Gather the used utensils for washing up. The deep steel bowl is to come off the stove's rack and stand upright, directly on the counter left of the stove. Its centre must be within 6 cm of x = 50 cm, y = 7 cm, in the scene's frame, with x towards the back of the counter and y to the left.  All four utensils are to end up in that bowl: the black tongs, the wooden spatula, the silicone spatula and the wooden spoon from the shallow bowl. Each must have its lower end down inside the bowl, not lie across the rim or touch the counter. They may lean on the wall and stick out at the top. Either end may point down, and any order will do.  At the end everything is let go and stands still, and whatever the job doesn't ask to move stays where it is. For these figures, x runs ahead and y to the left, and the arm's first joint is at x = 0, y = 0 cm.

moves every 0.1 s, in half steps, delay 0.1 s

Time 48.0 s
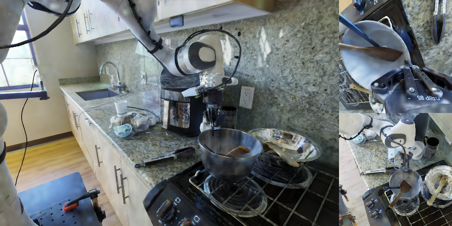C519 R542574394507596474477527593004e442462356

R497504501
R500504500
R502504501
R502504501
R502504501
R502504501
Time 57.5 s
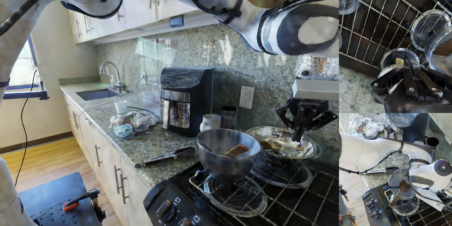C519 R587558357505599512408501538003e467469332

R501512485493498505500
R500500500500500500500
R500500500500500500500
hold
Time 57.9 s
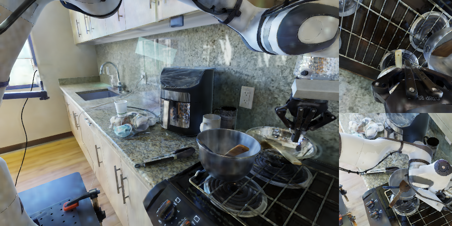C519 R586559356504599511407500538000e467469332

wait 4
R513514506500498500540
R520528510498496499540
R527538513498494499540
R527534513498494499537
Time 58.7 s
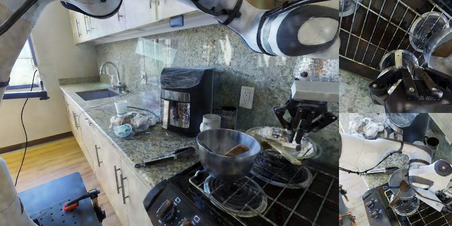C519 R586560356503599510407499538018e467469333

R533532514499494497527
R536528513499494497518
R536524513499494497509
R537524512499492497500
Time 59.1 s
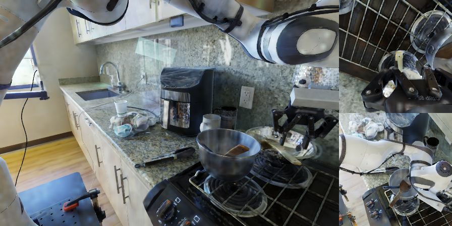C519 R587565358502600509407499537050e470472334

R533522510499492497500
R531522509501492498500
R531522509501492498500
R528518507501494498500
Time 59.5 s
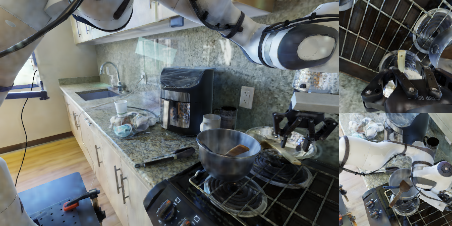C519 R589567359503600509407499536050e471475335

R526514506501494498500
R522508505
R521506504
R519504503
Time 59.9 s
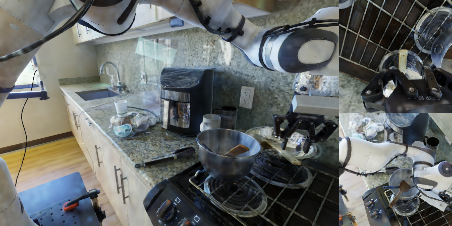C519 R590569359503600508406500535050e473477335

R517504502
R515504501
R509504500
R504502502
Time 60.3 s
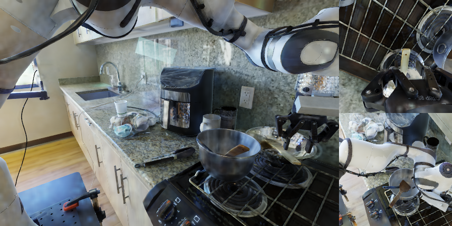C519 R592569359504600509406500534050e474478335

hold
R496498503
R496498500
R496498500
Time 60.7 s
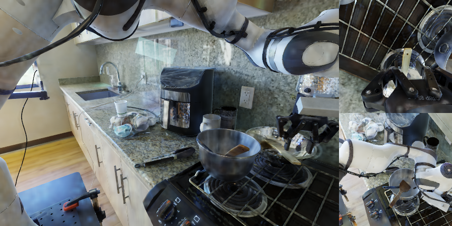C519 R593569360503600509406500533050e474479335

R496500498
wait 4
R496518503
R496532504
R496542507
R498544508
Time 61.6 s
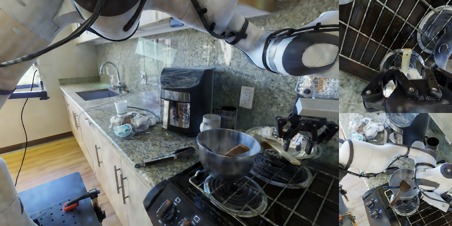C519 R592571360502600509406499533050e475480335

R503540508
R505532507
R506528505
R506526505
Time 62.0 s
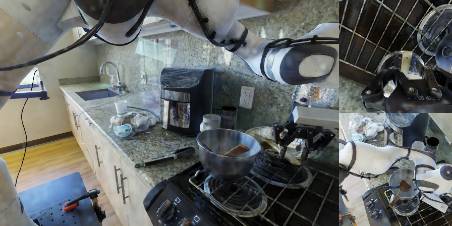C519 R592576360501600508406498533050e476482335

R506520505
R506520505
R508522506
R506518505
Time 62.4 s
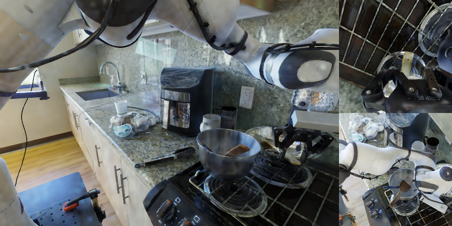C519 R592579360501600508406498533050e476483336

R506514505
R506510505
R506506505
R506506505
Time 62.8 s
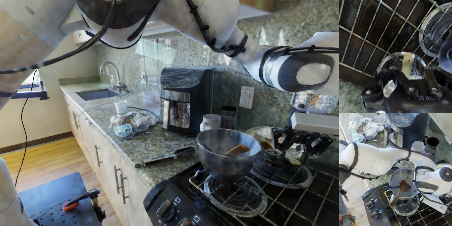C519 R592580360501600508406498533050e476483336

R506506505
R504506504
R500504504
hold
